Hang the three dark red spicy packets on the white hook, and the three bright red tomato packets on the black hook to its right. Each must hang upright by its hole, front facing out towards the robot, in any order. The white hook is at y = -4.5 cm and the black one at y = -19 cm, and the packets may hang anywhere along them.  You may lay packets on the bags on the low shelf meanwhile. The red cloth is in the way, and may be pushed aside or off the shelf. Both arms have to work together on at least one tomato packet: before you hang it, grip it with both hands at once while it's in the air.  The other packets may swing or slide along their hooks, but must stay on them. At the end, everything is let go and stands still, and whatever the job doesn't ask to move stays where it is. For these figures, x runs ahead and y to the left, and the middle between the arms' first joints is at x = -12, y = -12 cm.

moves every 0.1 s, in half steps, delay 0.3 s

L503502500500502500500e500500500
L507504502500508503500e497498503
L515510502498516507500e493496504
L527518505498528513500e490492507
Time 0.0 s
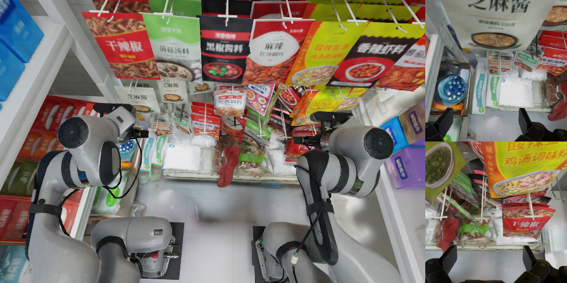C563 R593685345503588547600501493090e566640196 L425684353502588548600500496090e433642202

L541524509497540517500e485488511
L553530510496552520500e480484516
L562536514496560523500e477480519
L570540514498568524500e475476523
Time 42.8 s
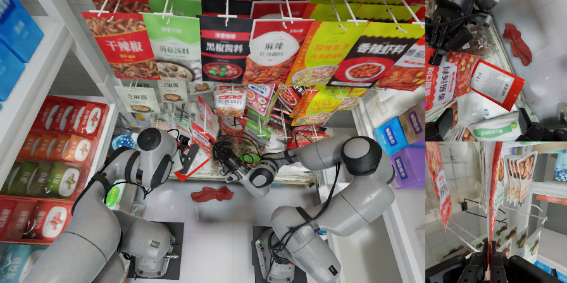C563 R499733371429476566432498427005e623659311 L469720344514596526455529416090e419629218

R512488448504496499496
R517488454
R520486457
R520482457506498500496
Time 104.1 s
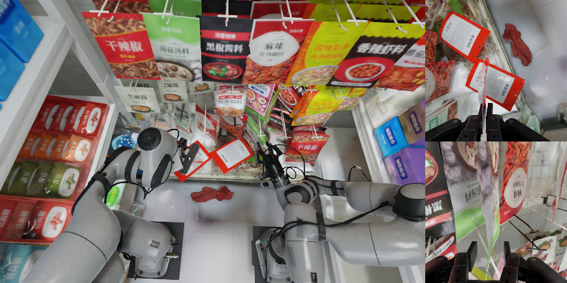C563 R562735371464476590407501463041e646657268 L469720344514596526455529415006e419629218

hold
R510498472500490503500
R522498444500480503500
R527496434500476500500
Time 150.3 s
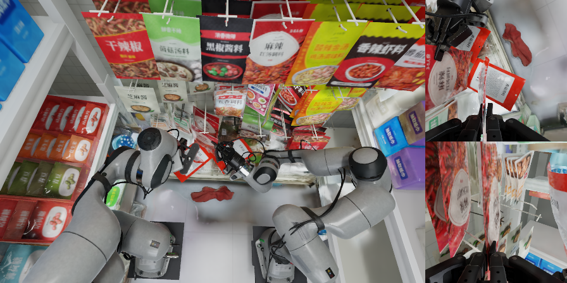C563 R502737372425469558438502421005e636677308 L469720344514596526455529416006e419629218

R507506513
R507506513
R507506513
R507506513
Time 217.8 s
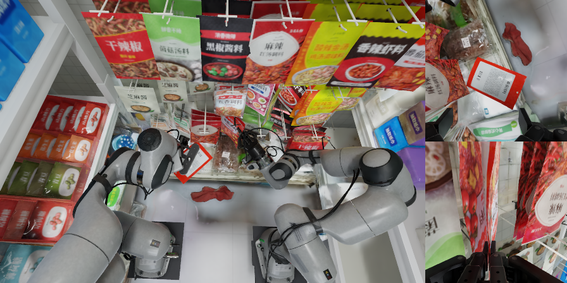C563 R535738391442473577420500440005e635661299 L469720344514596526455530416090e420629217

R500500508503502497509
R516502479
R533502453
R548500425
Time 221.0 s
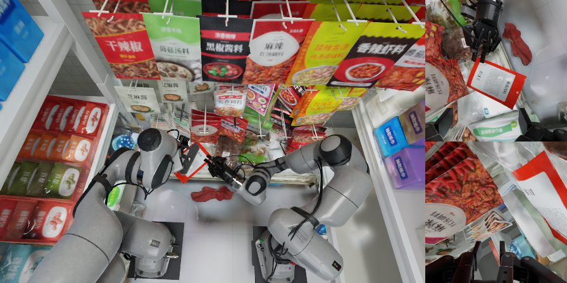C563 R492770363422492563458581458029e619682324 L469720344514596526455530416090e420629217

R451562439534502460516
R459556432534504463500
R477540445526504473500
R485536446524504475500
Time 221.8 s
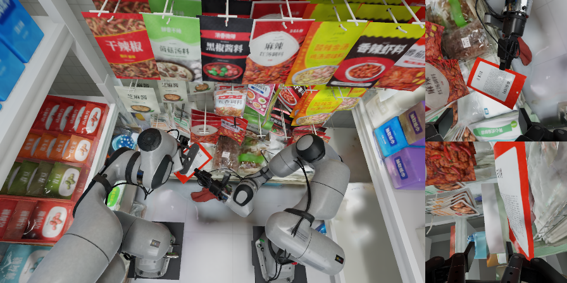C563 R477786348421502562491599486047e605695332 L469720344514596526455530416090e420629217

R508526485509502495500
R512528495507502496500e468504510
R511528498506502497500e464502511
R507522496
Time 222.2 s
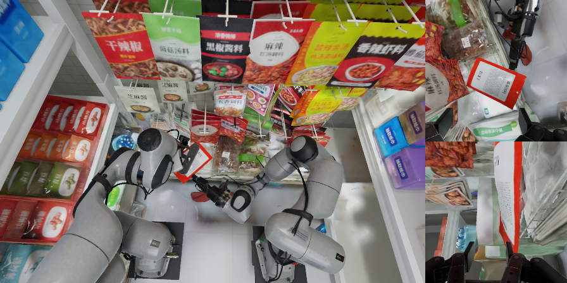C563 R475790342422504563500600494047e602699333 L469720344514596526455530416090e420629217

R506518495504500499500
R506516495
R510516496504502499500
R510514496e470496509
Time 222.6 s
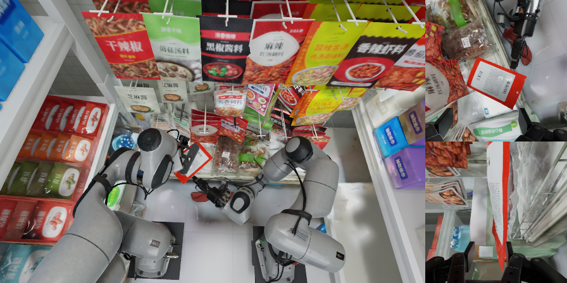C563 R475795342423504563502600496047e599702334 L469720344514596526455530416090e420629217

R511510498e471492507
R510504496
R509498497
R510494499
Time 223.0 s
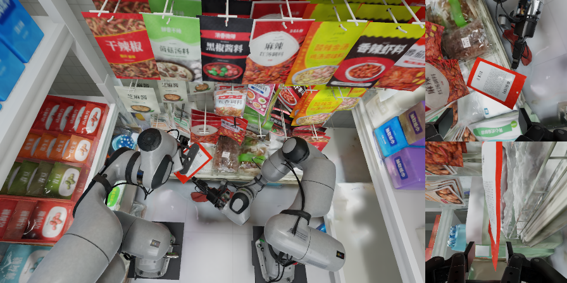C563 R474797342423504564503600496047e596703335 L469720344514596526455530416090e420629217

R514494501
R513494499
R510494496
R504492496
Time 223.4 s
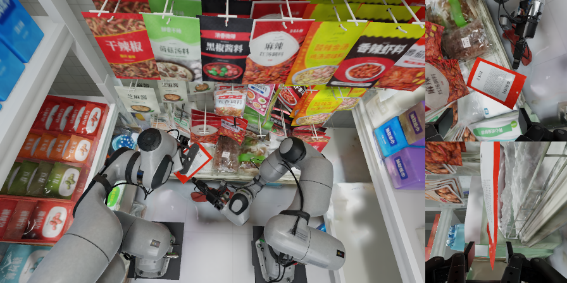C563 R474798342423504564503600497047e594703335 L469720344514596526455530416090e420629217

R502490496
R502490496
R503490497
R501494499
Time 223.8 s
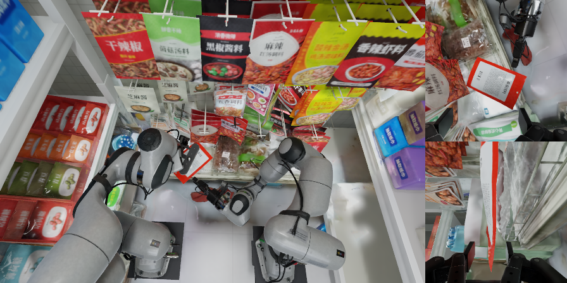C563 R475799342424503565503600498047e594703335 L469720344514596526455530416090e420629217

R503496500
hold
hold
hold
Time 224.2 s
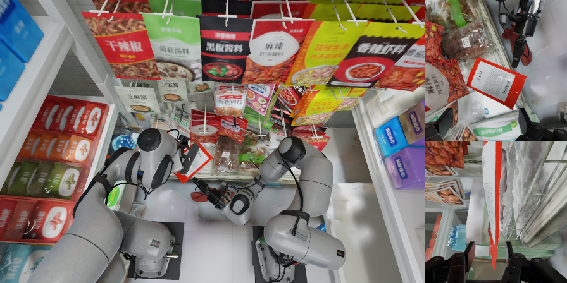C563 R476797341423503564502600498047e593702336 L469720344514596526455530416090e420629217

R499504499
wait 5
R490504507
R481506515
R468506527
R453508538e460500507
R443508545e452500510
R437510544
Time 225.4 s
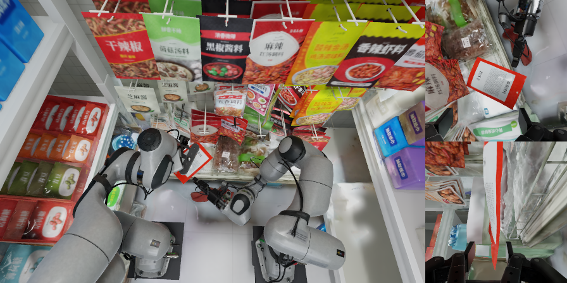C563 R476797342423503564502600498047e592701336 L469720344514596526455530416089e420629217

R437508544
R440510547
R458510537e467500503
R475510526e480500502
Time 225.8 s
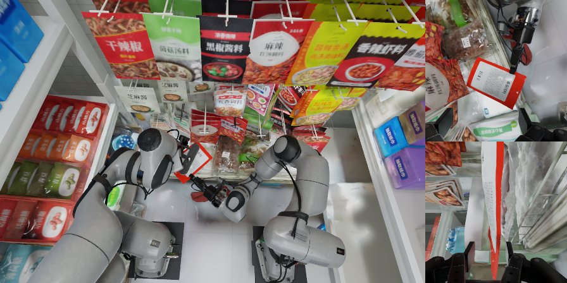C563 R470797347424503564502600498047e587701337 L469720344514596526455530416089e420629217

R487510515
R494508511
R497506511497502497460
R497504511497502497460
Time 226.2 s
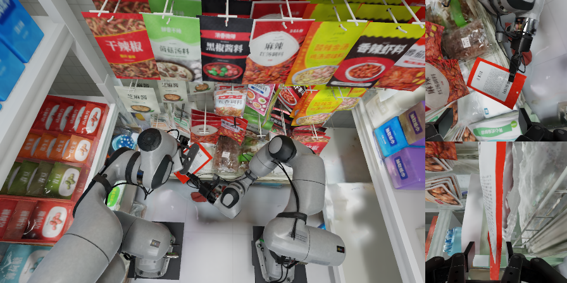C563 R464797350423502564502600499047e582700338 L469720344514596526455530416089e420629217

R497496508499500499460
R495486507499500499475
R498480504499500499490e496472501
R506482503499500496493e499468501
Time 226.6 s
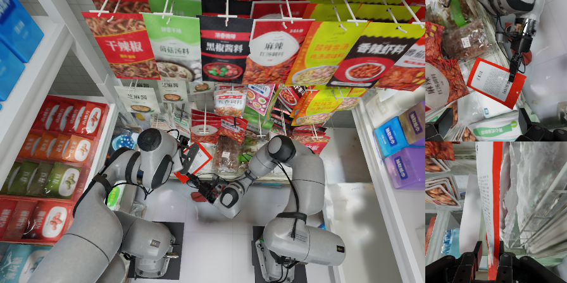C563 R464798351423503564502600498019e582700338 L469720344514596526455530416089e420629217

R508484500500500497494
R508484500500500497494
R527484485
R546484468
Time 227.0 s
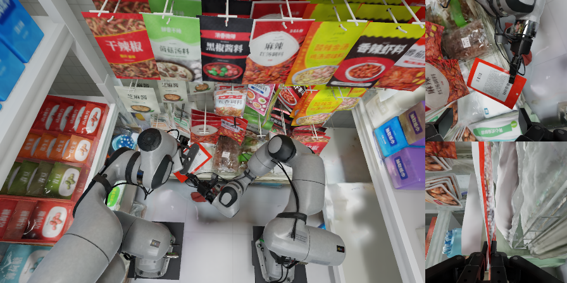C563 R462796352423503564502600498007e581699338 L469720344514596526455530416089e420629217

R567476452499498501495
R584468441496498504495
R589440440487494515495
R588414445476490525495
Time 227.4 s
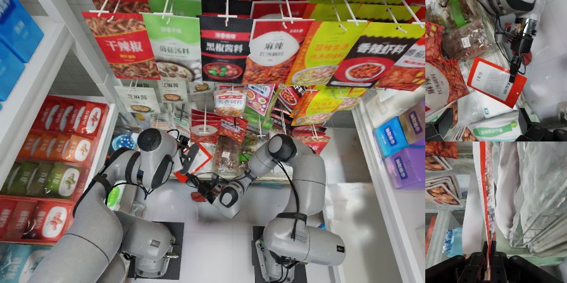C563 R464796350423504564503600497006e582697338 L469720344514596526455530416089e420629217

R580388453470486533495
R572372457470482536494
R567366457470480536494
R560362456470480536494
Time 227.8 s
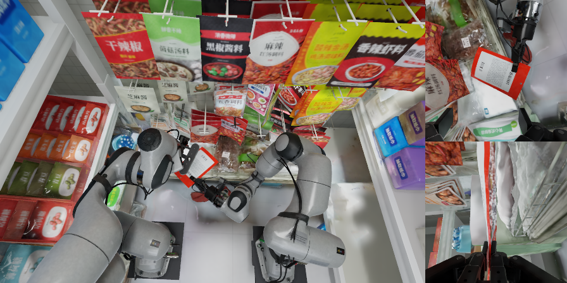C563 R473792342421505562496599487007e589692337 L469720344514596526455530416089e420629217

R558366454469480537494
R560370453469482537494
R572384457468486536494
R583398463468492536494
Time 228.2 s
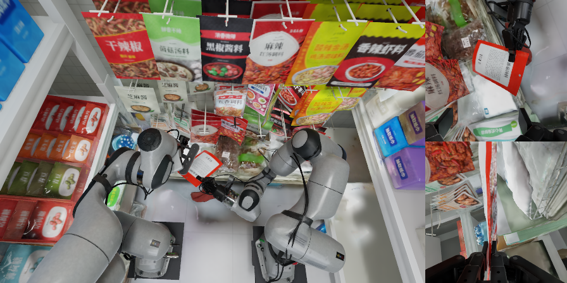C563 R482777338417501556480593468007e600679332 L469720344514596526455530416089e420629217

R593412474469496534494
R600424481470502533494
R590438488476504527494
R588440498483506526494
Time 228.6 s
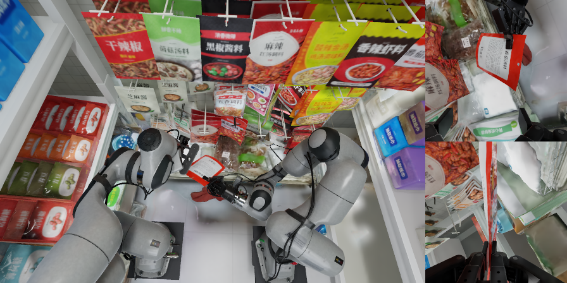C563 R491765334414496551467580450007e609667325 L469720344514596526455530416089e420629217

R588434506489506526494
R593430512490506528494e544444427
R570440508495504521494e535452438
R573438514495506521494
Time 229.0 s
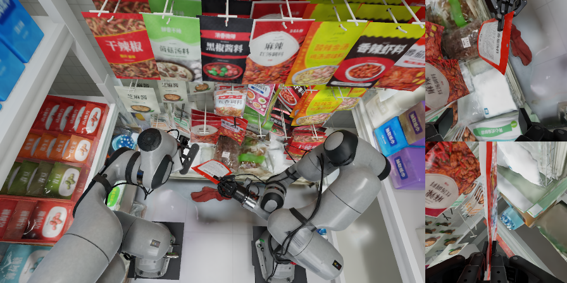C563 R504760333416494554457566439007e617660317 L469720344514596526455530416089e420629217

R576434517494508522494
R580432521493508525494
R582430533489508526494
R579430541485508528494
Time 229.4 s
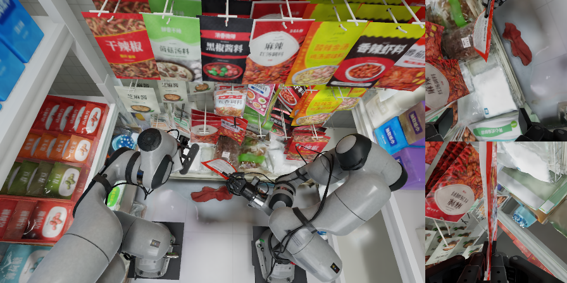C563 R515756337418491557449558436007e622655309 L469720344514596526455530416089e420629217

R567434536486506526494
R554434543483506529494
R545434554478506532494
R531442545483506526494
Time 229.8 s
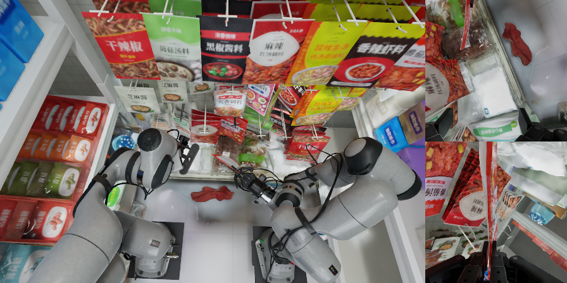C563 R526751344423487563439545434007e624649303 L469720344514596526455530416089e420629217

R526446552482506525494
R524450552484506523494
R523450555482508525494
R520456539489506518494
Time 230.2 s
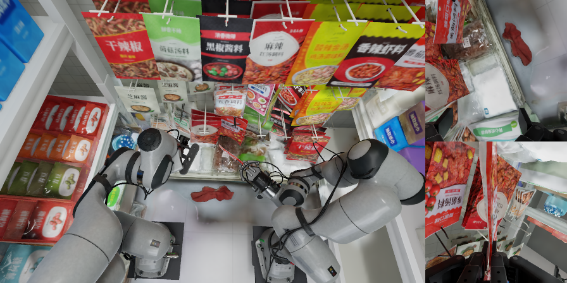C563 R532746352427486567432528432007e621643299 L469720344514596526455530416089e420629217

R519458535492504515494
R519462532494504514494
R519464532494504514494
R517466530494504511494
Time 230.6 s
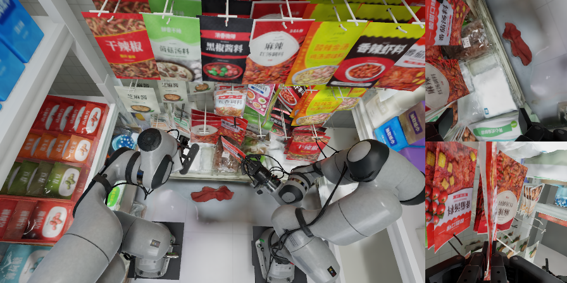C563 R534743358430487570429514431007e618639297 L469720344514596526455530416089e420629217

R516468526495504510494
R515470525497504508494e498482477
R515472522497502508495e499484476
R515474522497502508495
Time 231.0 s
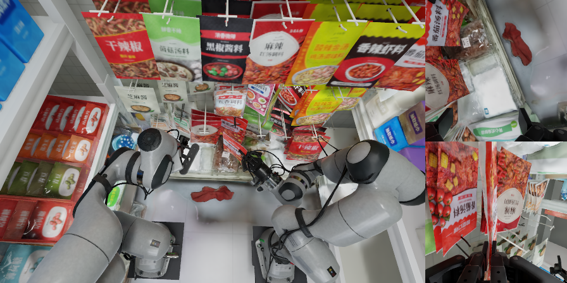C563 R536742362432487572427506432006e617637296 L469720344514596526455530416089e420629217

R516476520498504507495
R512478516
R510480510
R507480507
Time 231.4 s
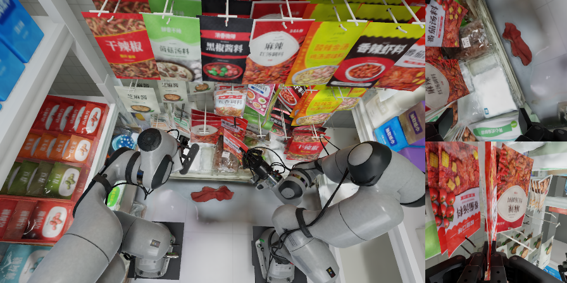C563 R536740365433487573426501433006e616636295 L469720344514596526455530416089e420629217

R507480507
R507480507
R508482506
R507486505
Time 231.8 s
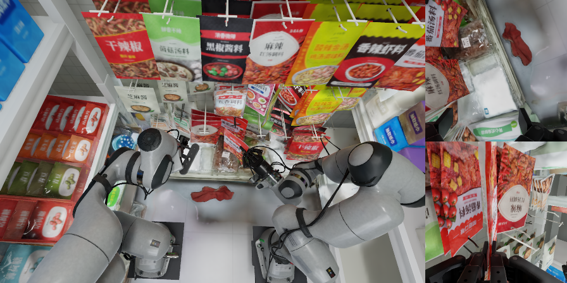C563 R537740366434487574426500433006e616636294 L469720344514596526455530416089e420629217

R504490502
R501494499
R497496497
R497496497
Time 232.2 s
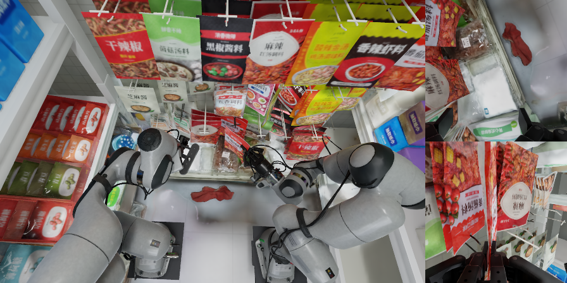C563 R538738367434487574425500433006e616635293 L469720344514596526455530416089e420629217

R497498497
R497498497
R499500496
hold
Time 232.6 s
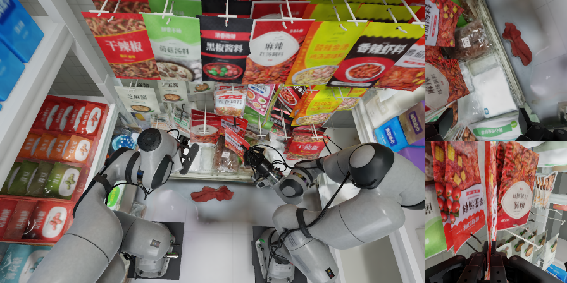C563 R538738367434486574425500433006e616634293 L469720344514596526455530416089e420629217

hold
hold
hold
hold
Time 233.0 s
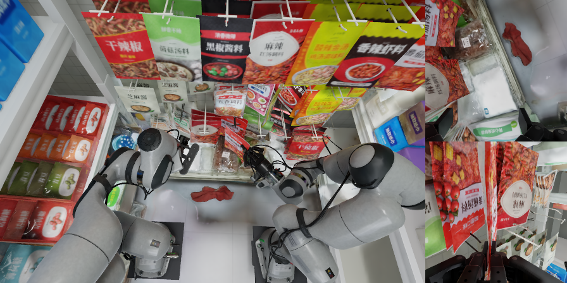C563 R538737367434486574425500433006e615634293 L469720344514596526455530416089e420629217

R494496514
R488490531501500501495
R488490531
R484488539
R481490542501500501495
R480492543
R482496536
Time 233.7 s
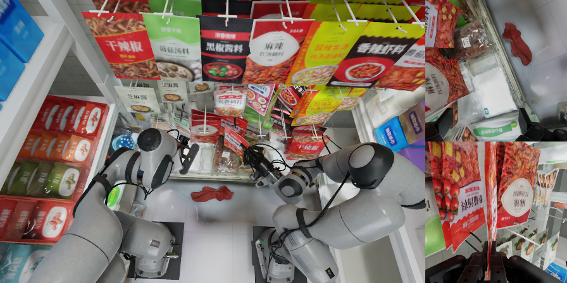C563 R537736368434485574425500434006e615634293 L469720344514596526455530416089e420629217

R482498533
R485500531500498500495
R486502532e504512513
R485502533
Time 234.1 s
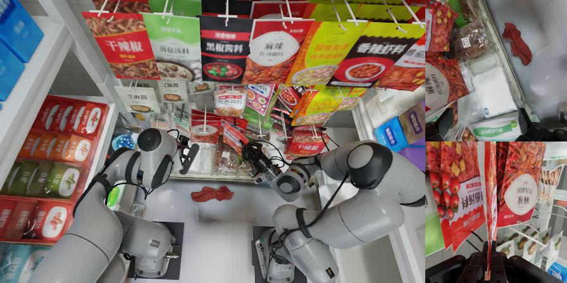C563 R536734372435483574425501434006e614634294 L469720344514596526455530416089e420629217

R483502535
R485504533
R486508529
R489510524
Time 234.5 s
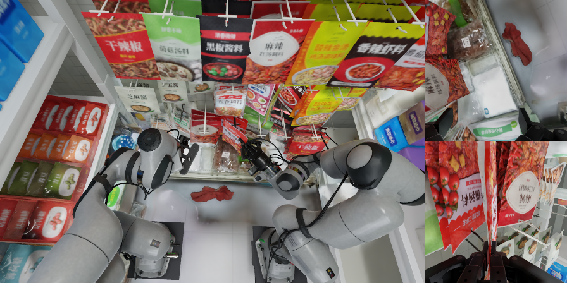C563 R535733374434482573425502434006e614634294 L469720344514596526455530416089e420629217

R489512521
R489512518
R489512518
R489512518
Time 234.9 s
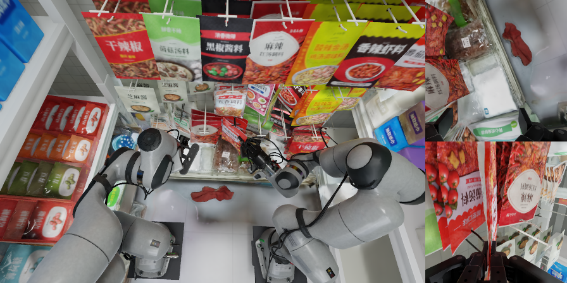C563 R534732375434482573425502434006e613634295 L469720344514596526455530416089e420629217

R491510517
R492508512
R497506508
R500504503
hold
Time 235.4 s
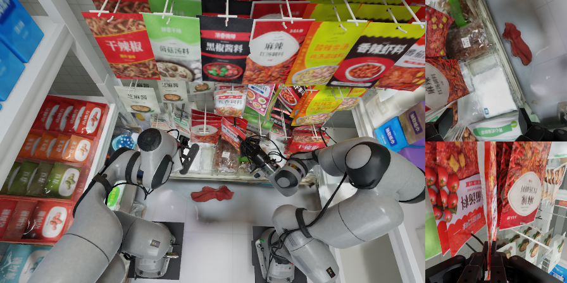C563 R533733377434484573426501433006e613634295 L469720344514596526455530416089e420629217

hold
R504500499
R504500499
R504498499
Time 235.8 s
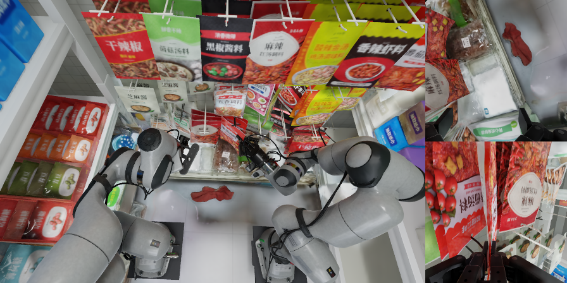C563 R533734378434483573426500433006e614635296 L469720344514596526455530416089e420629217

R504498499
R504498499
R504498499
R504498499
R506502500504500502495
R510504502507500505495
R511508509507498505495
R508508512507498505495
R504510516505496506495
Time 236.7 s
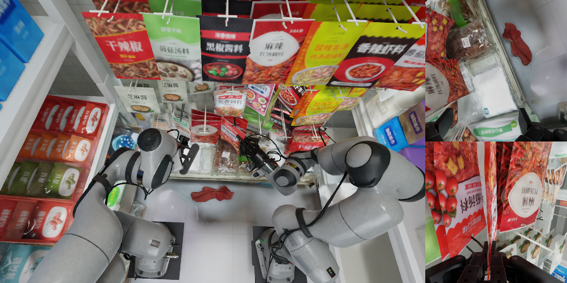C563 R533734378434483574425500434006e614636296 L469720344514596526455530416089e420629217

R499510517505496506495
R502512520504496504495
R505514523504496504495
R506514521
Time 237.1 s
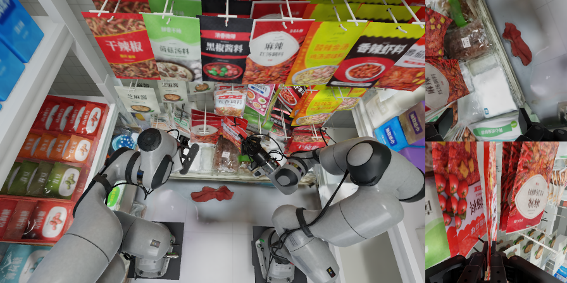C563 R536735380435482574425501434006e616637297 L469720344514596526455530416089e420629217

R506514516
R505512509
R503512509
R500512511
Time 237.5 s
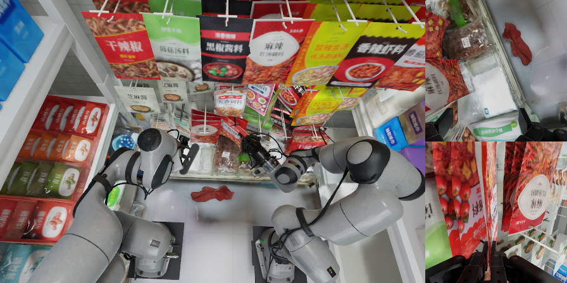C563 R536736382435481573425501434006e618640299 L469720344514596526455530416089e420629217

R497512514
R494512517
R494512514
R494512508
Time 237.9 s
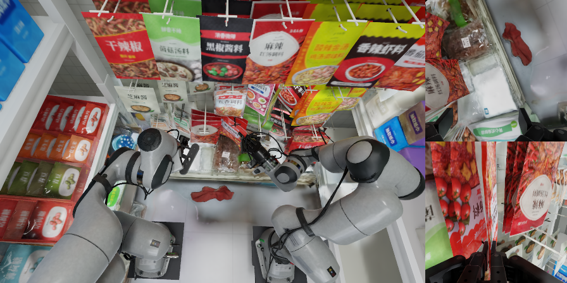C563 R536736384435480573425501434006e618641300 L469720344514596526455530416089e420629217

R493510504
R493510501
R493510501
R493510501
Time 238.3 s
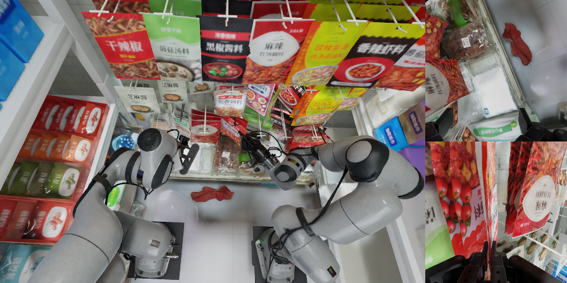C563 R536736385435480573425501434006e619642300 L469720344514596526455530416089e420629217

R493508501
R494506500
R493502498
R494500497
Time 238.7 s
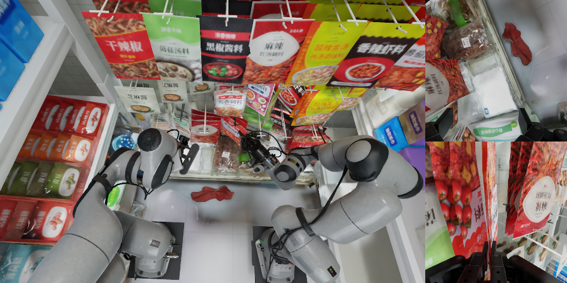C563 R536737386435480573425501434006e619642301 L469720344514596526455530416089e420629217

R496500496
R497500494
R497500494
R497500494
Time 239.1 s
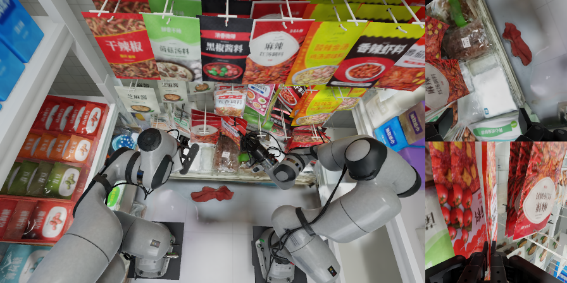C563 R535737386435479573425500433006e619644302 L469720344514596526455530416089e420629217

R499500496
R499500496
R499500496
R499500496
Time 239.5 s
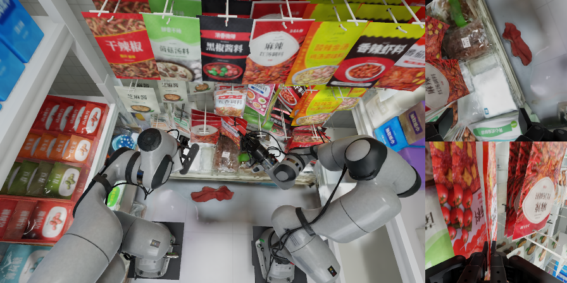C563 R535737386434479572426501433006e619644302 L469720344514596526455530416089e420629217

R499500496
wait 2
R497498511499506499495
R493498525499512499495
R495498527499512499495
R495498524499512499495
R498498518501510499495
R499498517501508499495
R499498517501508499514
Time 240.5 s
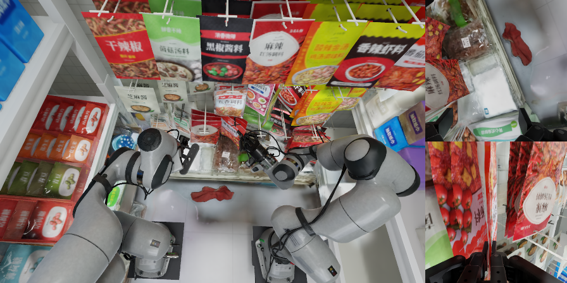C563 R535737387435480573425500434006e619644302 L469720344514596526455530416089e420629217

R499500517501508499513
R498500515500508500513
R500500511
R518502499
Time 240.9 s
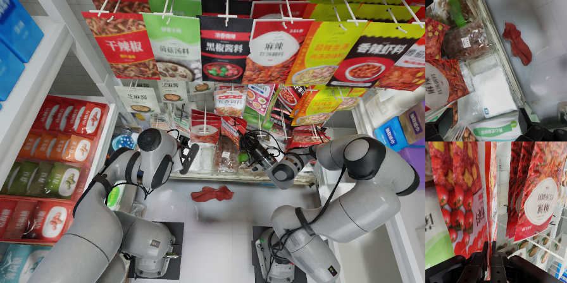C563 R535737387436480574424501435012e619644303 L469720344514596526455530416089e420629217

R539502489
R553502486
R563500485
R561496490
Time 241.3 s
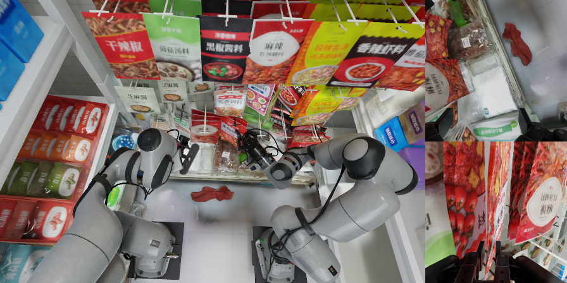C563 R534737389438480576423501437019e618644303 L469720344514596526455530416089e420629217

R557492496
R549490503
R548490510500494503500
R539490507500494503500
